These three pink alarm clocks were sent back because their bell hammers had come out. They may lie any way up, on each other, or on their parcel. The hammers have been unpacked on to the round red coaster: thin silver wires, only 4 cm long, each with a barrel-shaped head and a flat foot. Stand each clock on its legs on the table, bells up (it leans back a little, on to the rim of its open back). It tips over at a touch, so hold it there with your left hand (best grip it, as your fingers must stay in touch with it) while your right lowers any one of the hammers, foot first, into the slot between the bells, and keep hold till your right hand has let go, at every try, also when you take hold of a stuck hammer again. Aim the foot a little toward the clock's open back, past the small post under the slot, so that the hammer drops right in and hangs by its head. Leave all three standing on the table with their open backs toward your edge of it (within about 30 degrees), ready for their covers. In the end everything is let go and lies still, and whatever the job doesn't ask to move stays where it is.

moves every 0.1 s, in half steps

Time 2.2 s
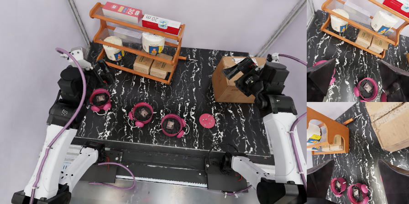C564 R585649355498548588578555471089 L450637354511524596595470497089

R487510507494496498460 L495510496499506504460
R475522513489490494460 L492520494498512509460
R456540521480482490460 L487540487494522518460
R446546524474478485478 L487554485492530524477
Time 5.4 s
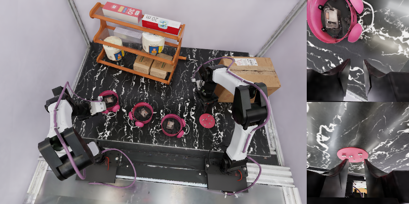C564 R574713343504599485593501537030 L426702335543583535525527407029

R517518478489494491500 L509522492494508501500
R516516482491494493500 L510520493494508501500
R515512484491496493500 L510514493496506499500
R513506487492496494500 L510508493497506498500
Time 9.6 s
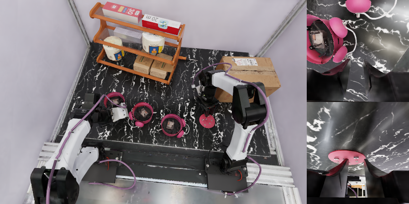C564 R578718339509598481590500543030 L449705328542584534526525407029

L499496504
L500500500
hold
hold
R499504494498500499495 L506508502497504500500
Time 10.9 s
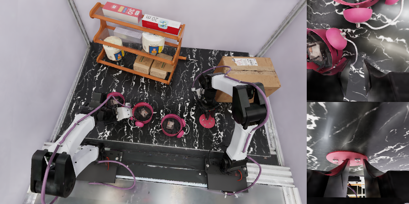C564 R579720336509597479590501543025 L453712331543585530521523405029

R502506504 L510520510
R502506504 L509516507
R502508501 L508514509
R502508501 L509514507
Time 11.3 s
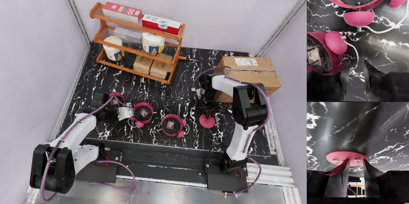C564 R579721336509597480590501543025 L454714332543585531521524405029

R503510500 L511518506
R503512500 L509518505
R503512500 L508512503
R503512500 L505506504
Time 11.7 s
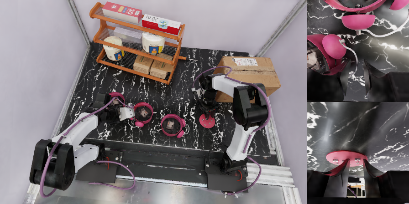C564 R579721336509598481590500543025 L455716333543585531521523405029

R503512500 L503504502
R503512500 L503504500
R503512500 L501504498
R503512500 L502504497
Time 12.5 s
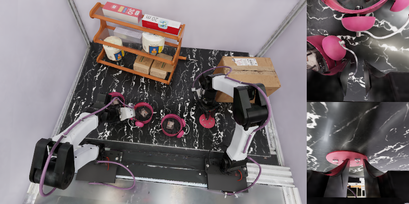C564 R579721336509598481590500544025 L456717333543585531521523405029

R503512500
R503512500
R500502503 L500500500500500500494
R501494506 L500500500500502500494
R500488507 L500500500500500500488
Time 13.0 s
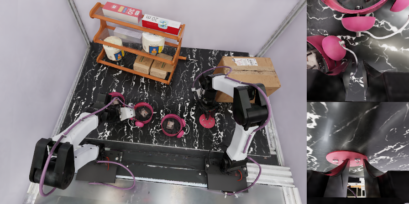C564 R579721336509598481590500544025 L456717333543585531522523405022

R498486509 L500500500500500500488
R497488513 L500500500500500500488
R497488520 L500500500500502500492
R496488522 L500500500500500500493
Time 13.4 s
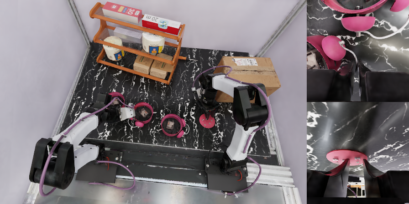C564 R579720336509598481590500544025 L456717333543585530521523405007

R495496519 L500500500500500500495
R497502510 L499498502500500500495
R498506506 L499498502500500500495
R500508507 L499498502500500500495
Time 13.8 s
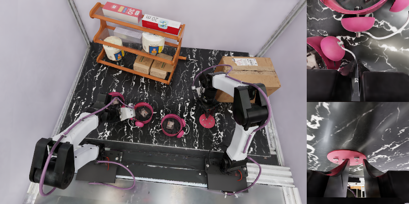C564 R579719338509598482590500544025 L456717333543585530521523405005

R500510507 L497500500500500500504
R498512506
R498510506
R498510506
R500512507
R500512507
R500508507
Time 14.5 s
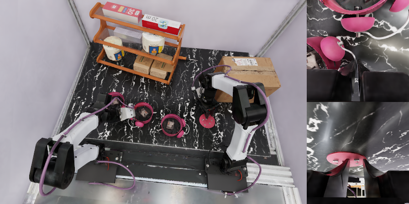C564 R579720337509598481590500544025 L456717333543585530521523405005

R500502507
R500500507
R499500504
hold
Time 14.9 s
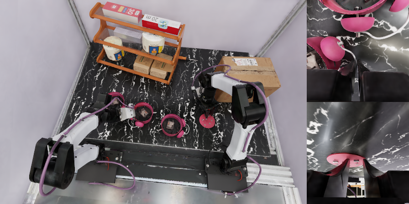C564 R579720338509598480590501543025 L456717333543585530520524405005

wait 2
R499500502503498500494 L500482500
R500500503503498500494 L500464500497500500500
R499500502500498500488 L499434504496500499500
R499500502500498500489 L499408512494498498500
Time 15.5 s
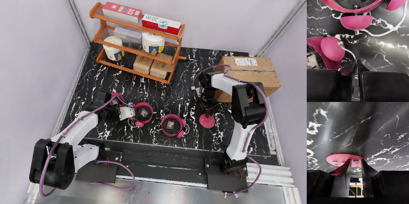C564 R579720338509598480590500544014 L455713332542586527521520404005

R497500500500498500491 L502414517
R500500500500500500494 L503410522499502494500
R500500500500500500495 L501412521498502496500
R500500500500500500495 L501398528496504495500
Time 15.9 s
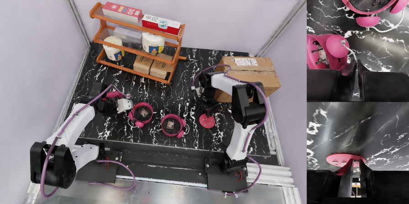C564 R579720338509598480590500544010 L454701336542587526523518404005

R500500500500500500495 L504420524499504494500
R500500500500500500504 L503426525496506495500
L502430527493506492500
L501416541493506492500
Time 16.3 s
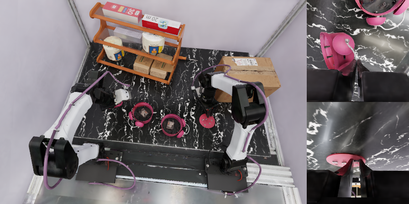C564 R579720338509598480590500544010 L453692341542588523524514404004

L503426538499506492500
L505438536499508492500
L507450530496508492500
L504450541499508492500
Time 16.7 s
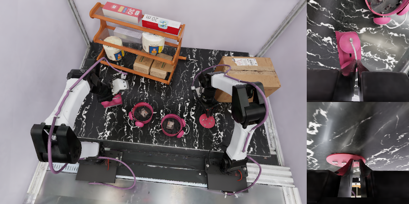C564 R579721338509598480590500544010 L451685346542589518524508403004

L504450544503508492500
L507454533506508492500
L510458530509508492500
L511464529509506492500
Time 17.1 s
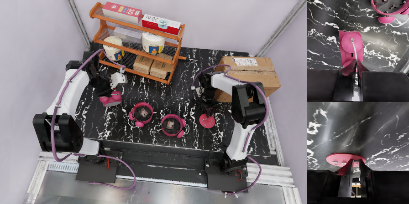C564 R579721338509598480590500544010 L450683350543589516524506403004

L511466531509506492500
L511468531509506492500
L511466531509506492500
L511466531509506492500
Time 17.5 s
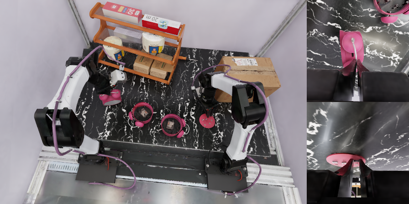C564 R579721338509598480590500544010 L449683353543589514523504403004

L512466527509504492500
L514468521510504490500
L515468514510504490500
L516468512512504491500
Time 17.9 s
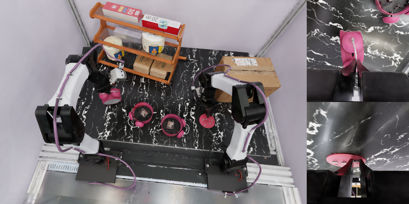C564 R579721338509598480590500544010 L448682355543589514523504403004

L516468512512506491500
L515468514512506491500
L515470514510504493500
L511478509509504495500
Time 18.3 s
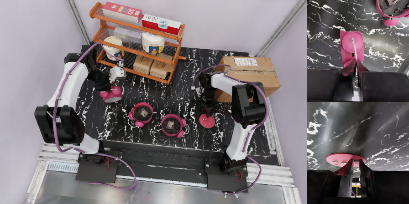C564 R579721338509598480590500544010 L450680356546587516522506403004

L508488503
L503496500
L501496498
hold
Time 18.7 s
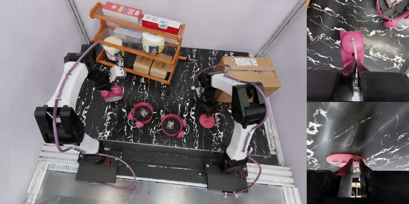C564 R579721338509598480590500544010 L450679357547587516521507403004

hold
hold
hold
hold
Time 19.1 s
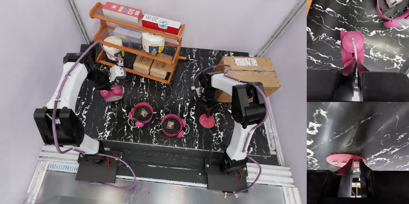C564 R579721338509598480590500544010 L450678356547587517521508403004

L500504500
L500504500
L499504502
L499504502
L499504502
L500504500
L500504500
L499504502
L499504502
L499504502
L503490502500498500490
L506478505503498500497
L514454511508496496497
L522432517512494494497
L542408525516492489497
L556394528517492488497
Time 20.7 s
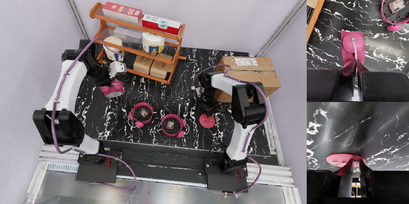C564 R579721338509598480590500544010 L452673359547585522523512404003

L573406526509490485497
L582422525502486481497
L584446525495486481497
L589472526485484481497
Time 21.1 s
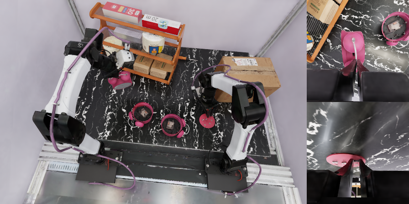C564 R579721338509598480590500544010 L462660363552580529527517405003

L594482529482484484497
L598484530482482484497
L602482528485482483497
L602482525485480483497
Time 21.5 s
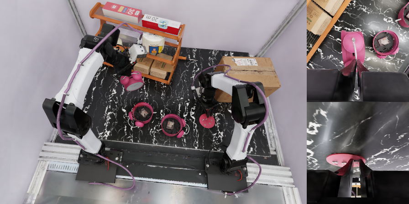C564 R579721338509598480590500544010 L478660365556580522533502406003

L600482527487480485497
L603484527488480486497
L603488524488482486497
L604488519488482486497
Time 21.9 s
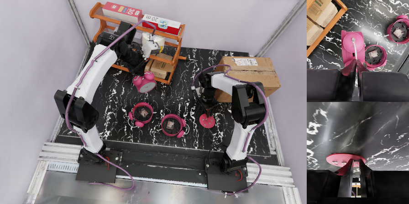C564 R579721338509598480590500544010 L493660366559579516538491408003

L600498514486480489497
L599508513486480492497
L597516509485482493497
L588530507483482499497
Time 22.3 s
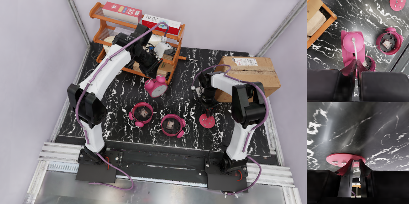C564 R579721338509598480590500544010 L506664364560579510542480411003

L582540508480482503497
L568538510485484503497
L558542507486484505497
L549540505488486506497
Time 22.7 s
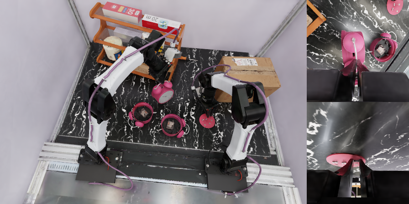C564 R579721338509598480590500544010 L515672363557582504546472416003

L541530506492488504497
L537528508495490504497
L528524509499490502497
L524520508502492501497
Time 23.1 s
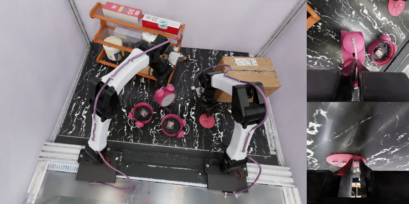C564 R579721338509598480590500544010 L519678362554584501549469419003

L521516509502494501497
L516522505499494502497
L513526503498494503497
L512528501498494503497
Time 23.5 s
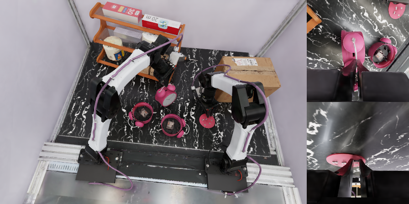C564 R579721338509598480590500544010 L520679363555584502550469419003

L512528501498496503497
L512526501
L512526501
L512526501
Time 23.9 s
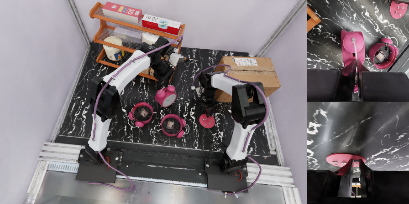C564 R579721338509598480590500544010 L520682363554584502550469419003

L511522499
L512516501
L512512501
L510510500
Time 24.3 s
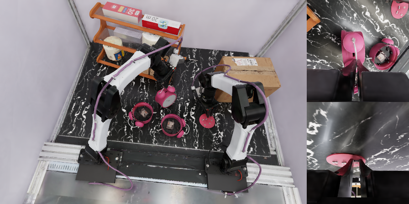C564 R579721338509598480590500544010 L520683363554584502550469419003

L510510500
L508510499
L508510499
L506510499
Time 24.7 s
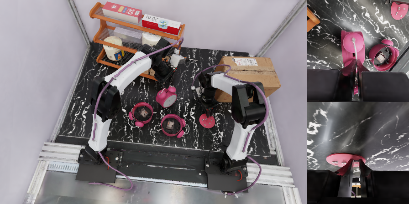C564 R579721338509598480590500544010 L521683363554584502551469420003

L502508501
L502508501
L503508500
L503508500
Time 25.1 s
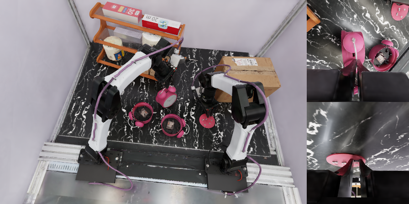C564 R579721338509598480590500544010 L521683363554584503552469420003

L503508500
L501508498
L501508498
L501506498
L500506500
L500506500
L500506500
L500506500
L500506500
L500506500
L500506500
R497478500503500502490 L501502498499500502540
R496456499 L501498498499500502540
R483436499515498509492 L498496499499500502540
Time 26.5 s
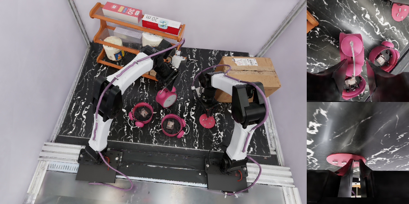C564 R579720338509598481590500544009 L523686363554584501551469420042

R470416502528498516492 L488484499499498502540
R459410501540498523492 L474458498506494495540
R449422491542496527492 L462440491512492491527
R443444486541494529492 L450440479518490483505
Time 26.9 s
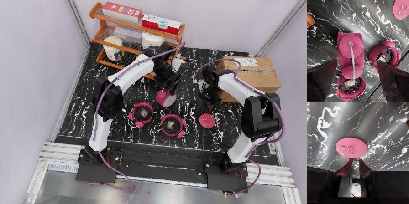C564 R575707339501600500589499545009 L522689361553585501551468420084

R440456489542496530492 L443428476526488477500
R437458500546496533492 L443438479536484470500
R435454506550498533492 L450454487541482463500
R433452511552498535492 L451484492544480463500
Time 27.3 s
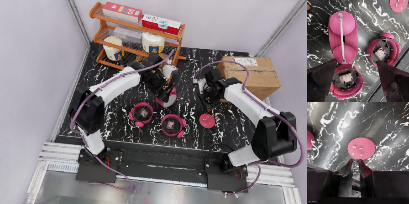C564 R568700337489597520588500548009 L513688351561579511551472419085

R433452511552498535492 L453500499545480461500
R435452513549498535492 L464512510544480463500
R435450516549498535492 L473516522542480465500
R449462517538498529492 L488494536538484471500
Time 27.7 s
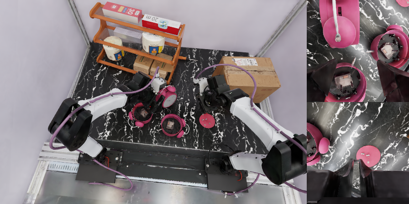C564 R561694337477588541587500549009 L507700345569569522552475418085

R448460515541498529492 L499488544531484476500
R445456516542496530492 L508484552529486479500
R437450512548496532492 L503480545525486484500
R435438516553496536492 L496482535517488491500
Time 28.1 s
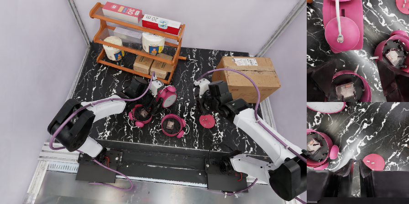C564 R554689337466577554586501552009 L508702347574560530552478417085

R434434520556496538492 L491478531511488496500
R436432521556498538492 L490478530508488496500
R437430522557498537492 L486482525506490499500
R440424522557500537492 L484484523506490499500
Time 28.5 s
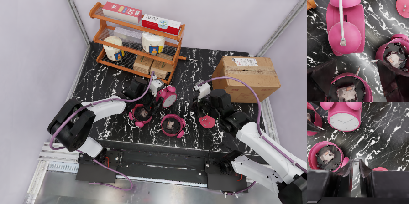C564 R546683336454558567583501556009 L509701349575558533552479417085

R442420523559502538492 L487486517504492501500
R443418524561502539492 L489486514503494500500
R444426533555504537492 L493486509
R452436539548504532492 L498486506
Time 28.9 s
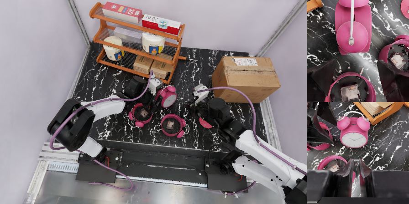C564 R538678338446537576581499558009 L507701351573558535555480419085

R457440543541506529492 L502486501
R469454534530504523492 L503490500
R476464527524504518492 L503494500
R482470524518504516492
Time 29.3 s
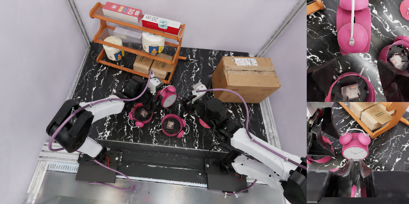C564 R533675342445526579582499557009 L507699351573558536555480419085

R483480522515502514492
R485488519511502511492
R484486518511502511492
R485484516511502511492
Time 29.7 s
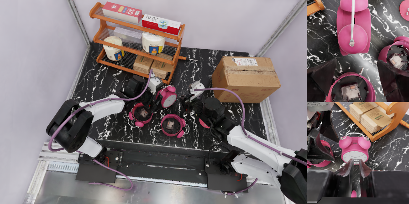C564 R531675345445523580582499557009 L507699351573558536555480419085

R488484516510502510492
R489480511510500510492
R491476508510500510492
R492474507510500510492
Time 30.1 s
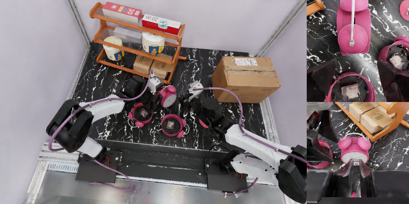C564 R531677346445523580582499557009 L507699351573558536555480419085

R494474505510500510492
R494474505510500510492
R494474505510500510492
R495478504508500509492
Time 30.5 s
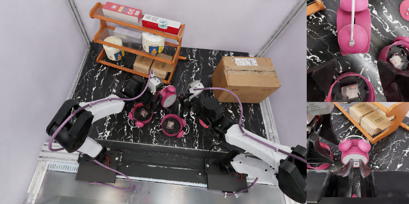C564 R530675346445520581583499556009 L507699351573558536555480419085

R496484502507500508492
R497492500
hold
R501508498
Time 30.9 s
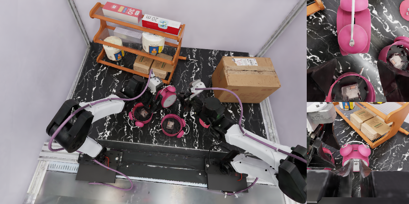C564 R530672347444516582583500556009 L507699351573558536555480419085

R502510497
R502510497
R501506498
R501504498
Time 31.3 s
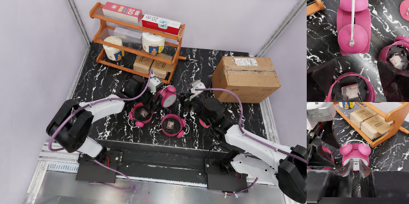C564 R530673347444516582583500556009 L507699351573558536555480419085

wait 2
R493508509
R484512521
R473516535500500497492
R465508546
R468482541509500505492
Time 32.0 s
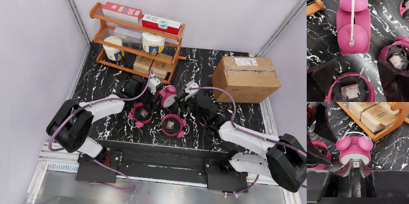C564 R528682349445524580583500556009 L507699351573558536555480419085

R468458541515500507492 L509510507
R472448536518500509492 L517516513501500498500
R473452535517502508492 L523520520
R478460528514502505492 L519512517
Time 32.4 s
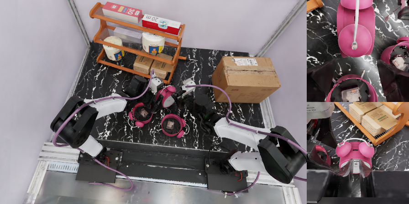C564 R525683353445523581583500556009 L508703352573559535556479420085

R484460523512502504492 L522500517506500495500
R489456521514502505492 L523494516509500495500
R490456520512502507492 L525496514508500496500
R491460518511500506492 L524502511507500498500
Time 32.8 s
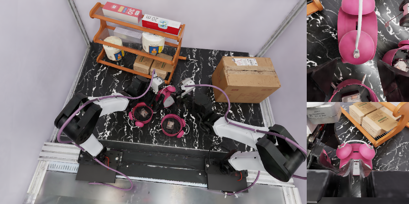C564 R524682353445522581583500556009 L511704354574558535555479419085

R492462517509500505492 L524504511507500498500
R492464517510500503492 L522504514507498498500
R493468515510500503492 L517500513507498498500
R497480510506502502492 L513496510506498499500
